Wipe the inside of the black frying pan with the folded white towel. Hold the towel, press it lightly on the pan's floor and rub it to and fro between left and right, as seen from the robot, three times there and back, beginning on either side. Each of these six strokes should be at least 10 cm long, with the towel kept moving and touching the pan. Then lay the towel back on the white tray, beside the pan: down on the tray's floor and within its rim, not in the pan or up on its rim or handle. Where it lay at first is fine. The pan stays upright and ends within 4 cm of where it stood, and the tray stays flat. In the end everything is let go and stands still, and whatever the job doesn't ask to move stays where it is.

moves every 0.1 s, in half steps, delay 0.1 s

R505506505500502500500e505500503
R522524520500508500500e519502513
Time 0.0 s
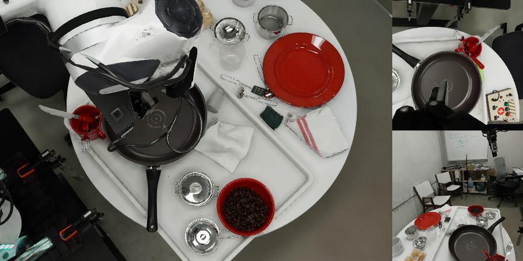C572 R464709338463593506442472576084e383636284

R547554543501518498500e540504529
R573588569501532498500e564508548
R596626589501544498500e588516567
R615660598498556499500e608526584
R629692600494566498500e621540598
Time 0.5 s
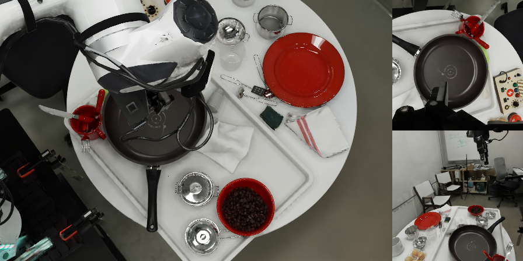C572 R475722347467594512453473584084e391637290

R635716591492574498500e629556608
R639734576489580495500e629572615
R637744554486584492500e626588618
R633748531482584489500e618602616
R622744507480584489500e609614611
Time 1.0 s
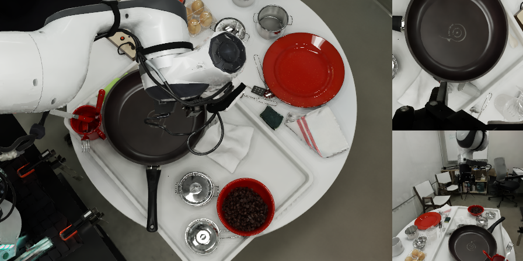C572 R498764361479596520496479598084e412647307

R609732485479580484500e595620603
R596712465478574482500e579620593
R582686455480566480500e564614581
R567652451482556481500e549602567
R554614458486546484500e534584552
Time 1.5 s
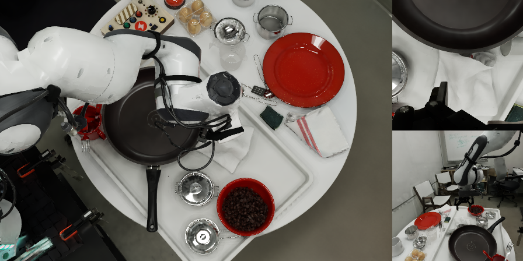C572 R513807354497599512540490591084e428666324

R543570472491532487500e521558537
R532532490496520493500e509534521
R524506502499512496500
R519494507501508496500
R514492508501506496500
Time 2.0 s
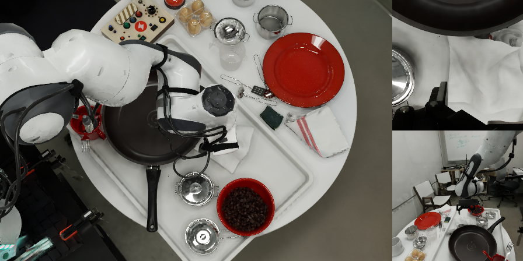C572 R518820349503600506553493585084e432676329

R509494504
R507496504
R505496503
R503498503
hold
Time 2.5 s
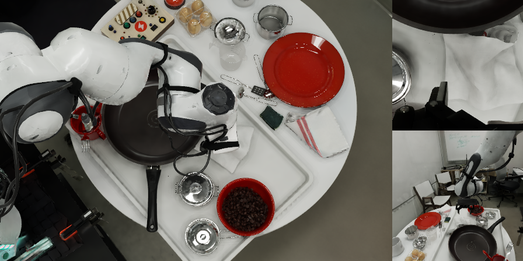C572 R519819350505600507554492584084e431676330

hold
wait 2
R501524502502500501492
R502544507504500499492
R502568509505500497493
R501580511507498496500
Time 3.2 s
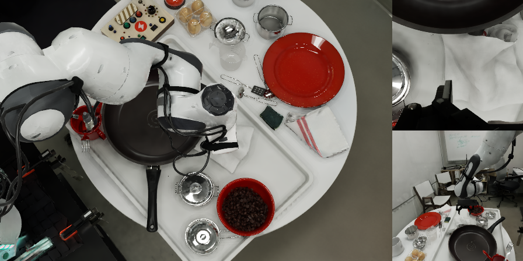C572 R519821350506600507556491582075e432678331

R504576509507496498500
R506564508509496498500
R508550508509496496500
R510536509511496497500
R508528510509496498500
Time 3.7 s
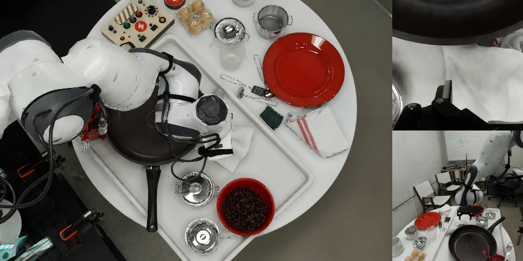C572 R518833350508599508556489582076e436685332

R506516510509496498500
R506514510509496498500
R503514511509496498500
R504516509509496498500
R504516509507496498500
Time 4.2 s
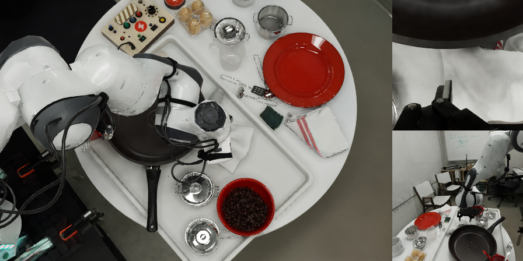C572 R519838350509599511557486581076e439689330

R504514509506496500500
R502510509506496500500
R504506509506496500460
R502502509504494499460
R502500509504494499460
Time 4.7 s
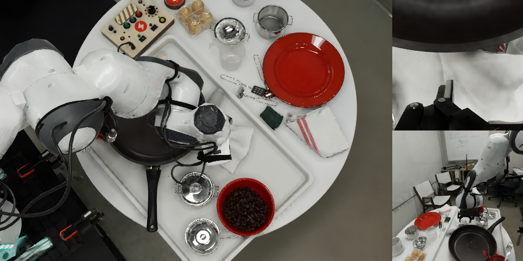C572 R519841350510599512557485581068e440690329

R502498509504494499460
R498502508504496501460
R493508504503496503460
R488516499503496503466
R488516499503496503466
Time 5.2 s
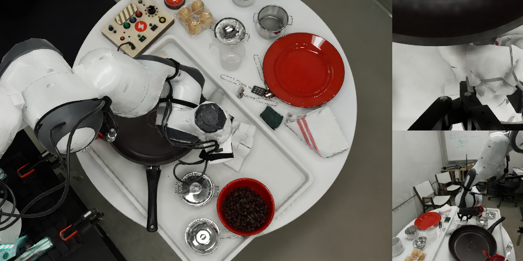C572 R521839351511599513556483581034e440690329

R490514499503496503466
R490512499
R490512499
R490512499
R490512499
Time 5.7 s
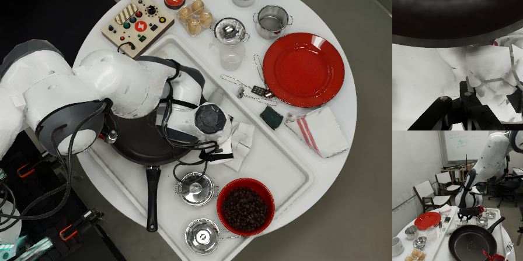C572 R521839351511598513556483581034e441690329

R490512497
R490512497
R490512497
R490512497
R490512497
R490512497
R490512497
R490512497
R495492497501490502490
R500474494501482502490
R506438491501472502490
R511404490501466504490
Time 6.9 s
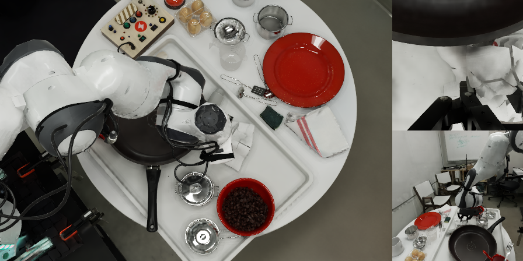C572 R521839351511598513553483583034e440689328

R509366490501460504490
R503338490501456504490
R475326491502452507490
R449328491500450506490
R414364490500452506490
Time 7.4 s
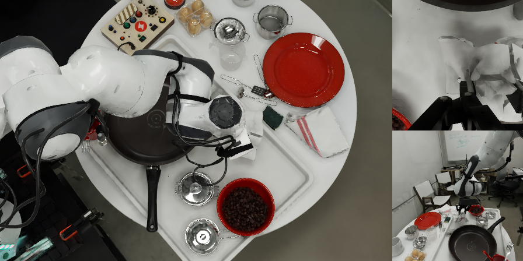C572 R526819352509598516532482593034e437678324

R389400489498456506490
R375432488498458506490
R368456492498458506490
R367468494498458506490
R373472494498460501490
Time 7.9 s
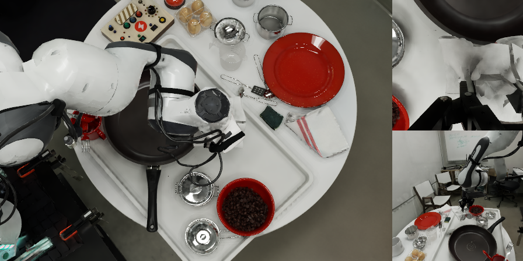C572 R514806352503598518512482598034e429664319

R380476493498460499490
R382480494499458498490
R386484495499458498490
R398504494501458498490
R411524493501460496490
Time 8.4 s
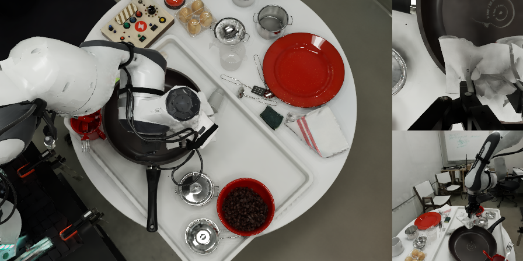C572 R492808352496599517487483598034e423657317

R425538493501462496490
R448556493501462496490
R470572494502462499490
R486576496502466499490
R501580498502466499490
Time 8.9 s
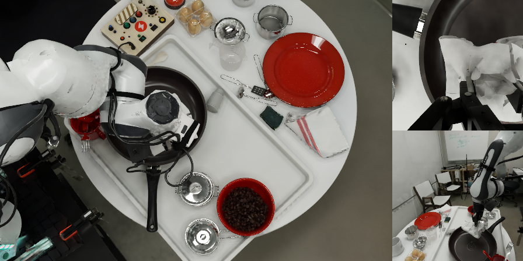C572 R479818352493599515465484592034e425660317

R507574504502468499490
R512564509505470497490
R513540512505478497490
R513532507503480497490
R514526504503480497490
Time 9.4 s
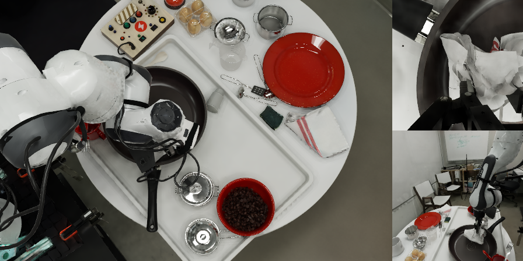C572 R478830351490599514452483586034e433669319

R514524502503480497490
R517522498501480496490
R519520497501484496490
R520520495501482496490
R520520495501482496490
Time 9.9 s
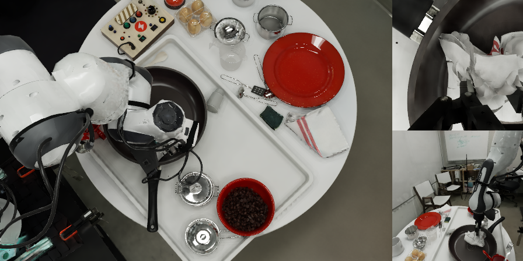C572 R477835353488598514444482581034e436672320

R519524492501480496490
R517526490501482496490
R515522490501484498490
R516520488499488498490
R514518485499490498490
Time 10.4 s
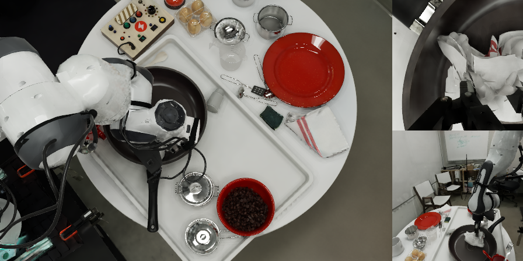C572 R478836354488598514439482577034e437674320

R512516485499492498490
R512516485499492498490
R513516483499492498490
R513516483499492498490
R513516483499492498490
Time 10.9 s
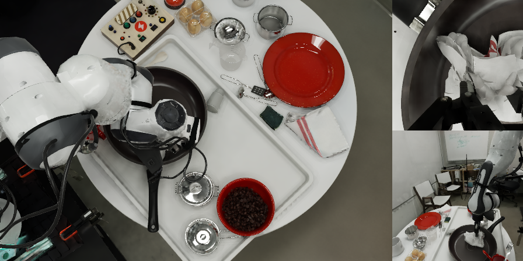C572 R478837354488598514438482577034e437674320

R513514483499492498490
R513514483499492498490
R513514483499492498490
R513514483499492498490
R513514483499492498490
R513514483499492498490
R513514483499492498490
R513514483499492498490
R513514483499494498490
R513514483499494498490
R513514483499494498490
R506514491499494498490
R500514500499494498490
R482516522499494498490
R466516543499494498490
R450514563499494498490
R441512575
R441508574
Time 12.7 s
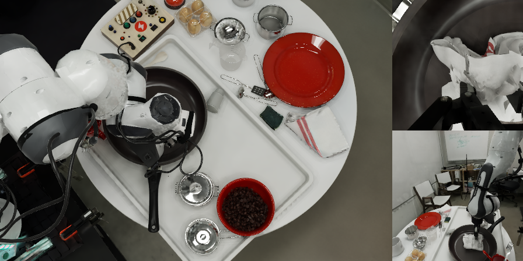C572 R474838359488598514436482575034e436675323

R439506575
R437506574
R443508566
R443510568
R442510572
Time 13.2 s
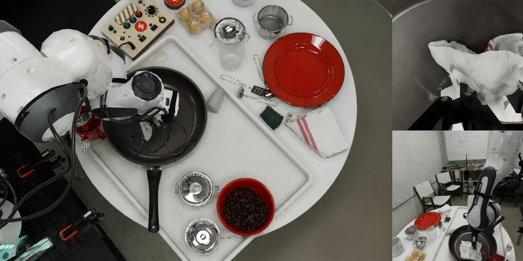C572 R464839373489599513435483574034e431676331

R449510561
R455510552
R472510528
R487510509
R509510482
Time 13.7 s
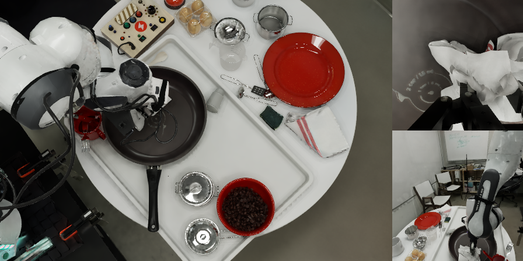C572 R459839380490599513435484575034e428677335

R527510460
R543510437
R552510421
R551508416
R551508410501494504490
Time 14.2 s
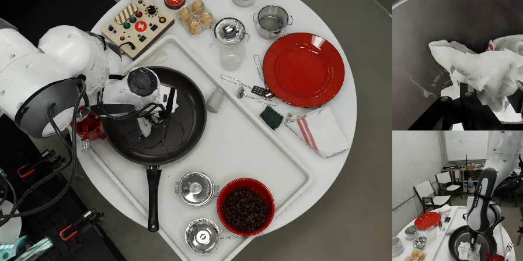C572 R465839373491599513437484576034e431677331

R549508409498494506490
R544506412498494506490
R544506412498492506490
R547506409498492506490
R539506421498492506490
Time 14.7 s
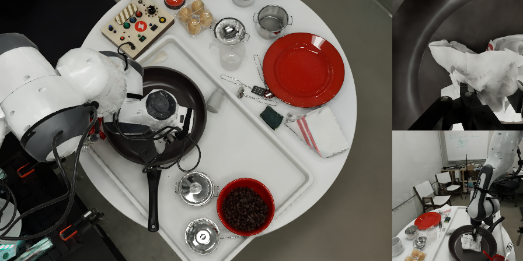C572 R476839360491599514438483577033e437677323

R530504431497492503490
R512506456497492503490
R495504478497492503490
R472504511497492503490
R454504535497492503490
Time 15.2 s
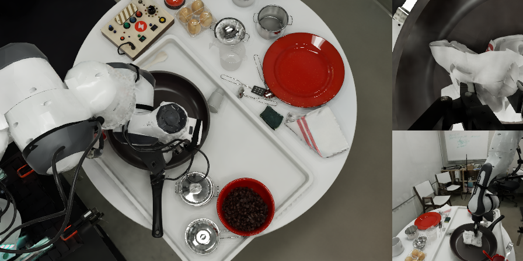C572 R480839354490598515438482577033e439677319

R438504556497492503490
R425504571497494503490
R423504573
R421504574
R423504573
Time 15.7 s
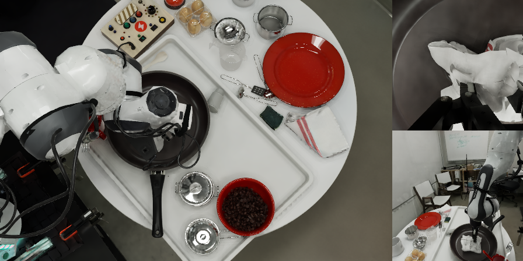C572 R472839364489598514436482575033e436677325

R428506568
R430508569
R430506570
R439508560
R447508552
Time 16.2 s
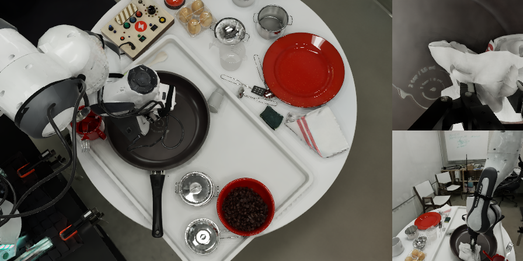C572 R462839376489599513435483574033e431677332

R468508529
R486506507
R510508476
R529508454
R545510431
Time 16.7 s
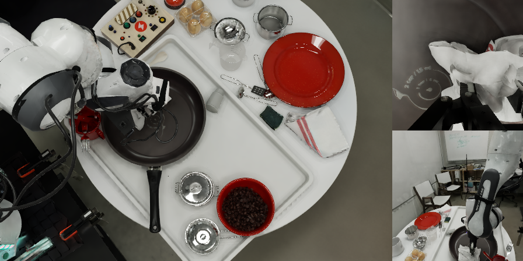C572 R459839380490599513436483575033e429677334

R555508415
R554508411
R551506408
R547502407499494504490
R542502412499492504490
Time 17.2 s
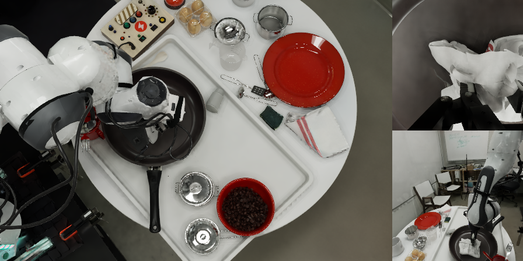C572 R470839368491599514438483577033e434677327

R543500408497492503490
R543500406497492505490
R535500420497492505490
R527498435498492506490
R511500459497492503490
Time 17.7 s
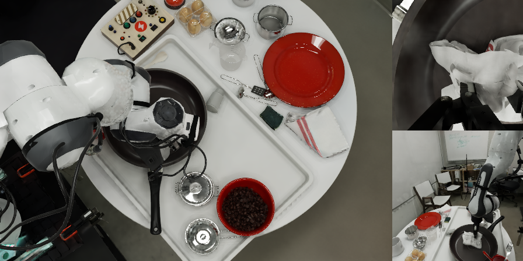C572 R479839355490598515438483577033e439677320

R497500481498492501490
R472500511498492501490
R454502535498492501490
R437504558498492501490
R425504573498494501490
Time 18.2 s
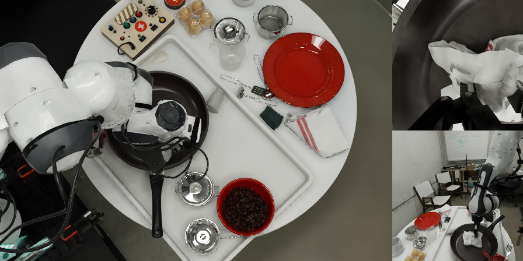C572 R479839355490598515437482576033e439677319

R422504575
R422504575
R425504573
R430506569
R432506569
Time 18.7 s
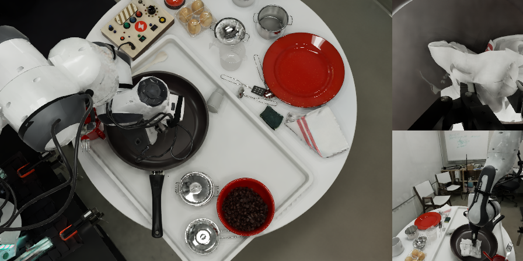C572 R468839369489598514435483574033e434676327

R432508571
R441508561
R449510553
R468510529
R485510509
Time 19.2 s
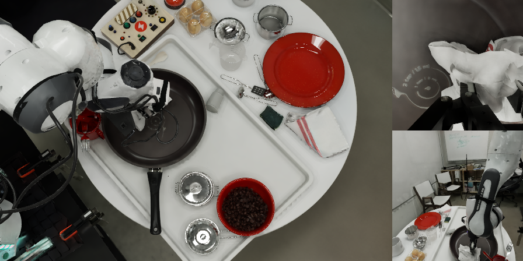C572 R459839380490599513435484574033e429677334

R510510478
R528512456
R544512433
R555512415
R554510411
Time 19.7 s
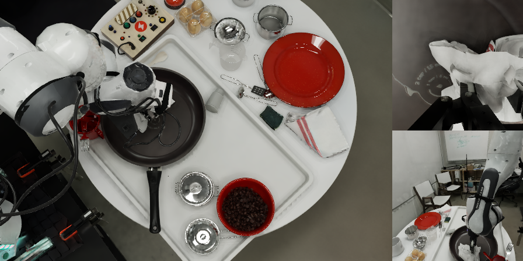C572 R462839377491599514436484575033e431677332

R551508408499496504490
R544508410498494506490
R537506415498494506490
R524504434497492505490
R520504441497492505490
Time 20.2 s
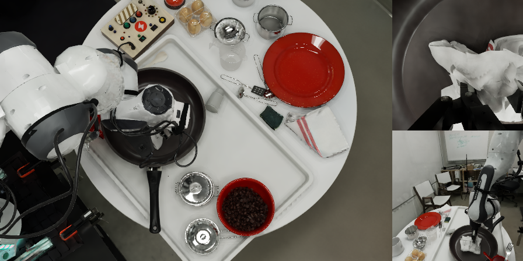C572 R474839364491599515438483577033e437677324

R516502448497492505490
R515502450497492503490
R515502452497492503490
R514502456499492504490
R511502459498492506490
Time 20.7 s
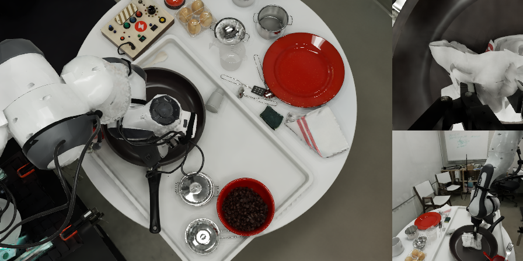C572 R477839358491599514438483577033e439677320

R511502459497492503490
R513502458497492503490
R514502456497492503490
R514504456497494503490
R513504460497494503490
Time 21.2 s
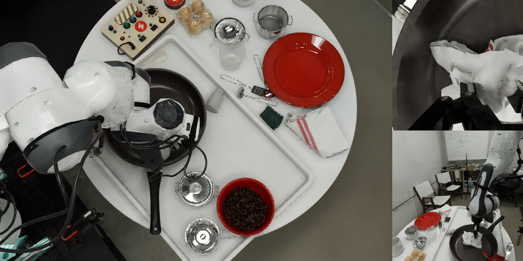C572 R479839356490598515438482576033e439677319

R510504463497494503490
R507504467497492503490
R504504468498492501490
R500500500500500500490
hold
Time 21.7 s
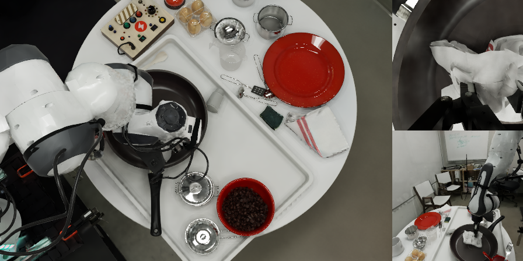C572 R480839355490598515438482576033e440677318

hold
hold
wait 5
R501480498
R501458498500502500490
R501420498500504500490
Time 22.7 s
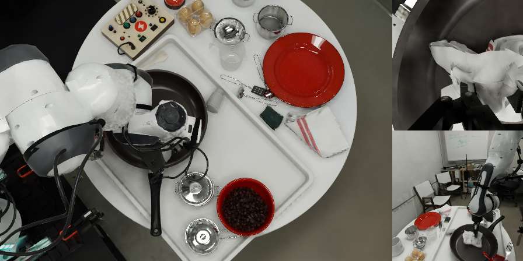C572 R480839355490598515438482577033e439676318

R499382498500506500490
R499344496499506502490
R494318492499506504490
R488352491
R508362486497504503490
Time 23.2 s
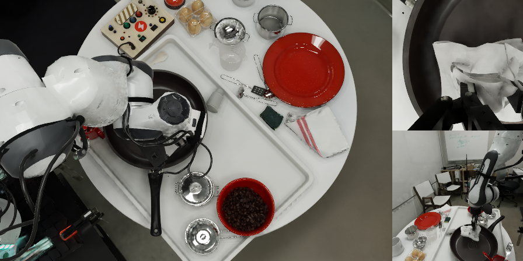C572 R484823356492598516441482579033e433666315

R530374479497506503490
R554404475497506503490
R570428477499506504490
R579450482499506504490
R556468492499504504490
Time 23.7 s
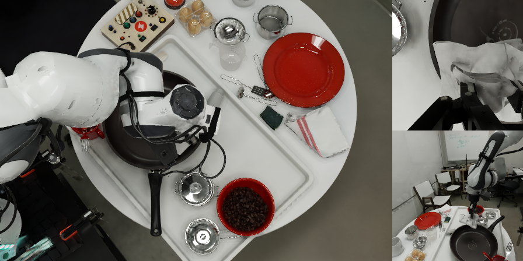C572 R493806351493599515445483582033e426657311

R562480493501504504490
R569488495500504506490
R584490493500504506490
R569492495498504506490
R574494495
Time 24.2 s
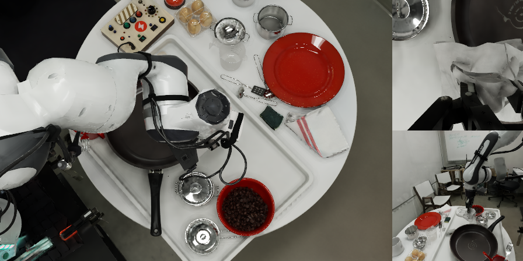C572 R506804348493599515448483584033e430660310

R577496498499504504490
R588496496501504504490
R568494499
R564514500501504504490
R562534502
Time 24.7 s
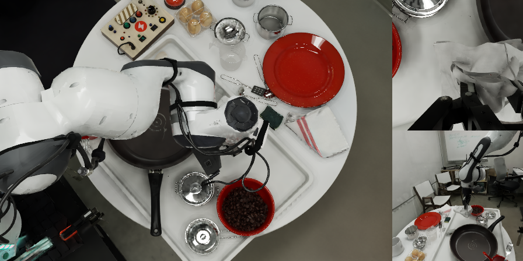C572 R520805344494599515451483586033e436667310

R565548503499504504490
R552566505501504504490
R539578510501504504490
R525582515501504504490
R520580520501506502490
